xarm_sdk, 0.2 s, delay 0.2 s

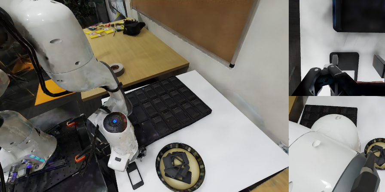R 326 -239 17, 0 0 -100, 99 -11 0, 63. Camera 304 -496 696, 31 63 -71, 85 -52 -10
arm.set_servo_cartesian([325.7, -238.7, 17.0, -179.9, 0.1, 83.9])
arm.set_gripper_position(614)

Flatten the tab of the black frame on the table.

arm.set_servo_cartesian([326.1, -234.8, 10.5, -179.9, 0.2, 83.8])
arm.set_gripper_position(615)
